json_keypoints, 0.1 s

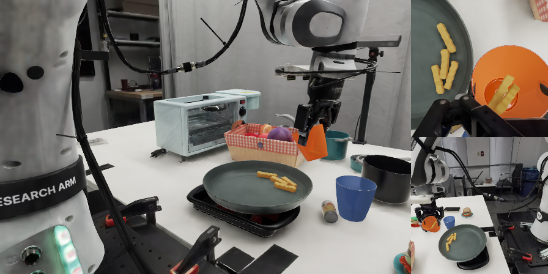R 592 -70 136, 1 17 -99, 99 -14 -2, 74. Camera -64 -374 335, 67 70 -26, 72 -69 -3
{"arm": {"points": [591.1, -90.2, 253.8, 545.8, -63.2, 136.3, 638.4, -76.7, 134.8]}}

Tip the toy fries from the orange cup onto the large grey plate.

{"arm": {"points": [535.9, -62.0, 265.6, 508.1, -63.6, 145.7, 561.5, -72.4, 145.7]}}
